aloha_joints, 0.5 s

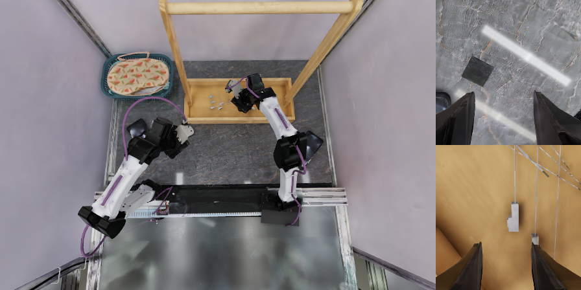R joints 22 131 113 -47 -19 -39, 466 -74 68, 24 46 -86, 91 -42 3, 34. L joints -22 64 61 -60 12 24, 208 197 171, 31 -36 -88, -76 -66 0, 42. Camera 47 10 1004, 21 2 -98, 9 -100 0
[-0.385, 1.121, 1.061, -1.049, 0.216, 0.420, 0.49, 0.380, 2.289, 1.967, -0.829, -0.323, -0.685, 0.40]

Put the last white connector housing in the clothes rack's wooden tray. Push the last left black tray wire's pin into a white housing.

[-0.385, 1.121, 1.061, -1.049, 0.216, 0.420, 0.49, 0.441, 1.830, 1.577, -0.761, -0.294, -0.634, 0.61]
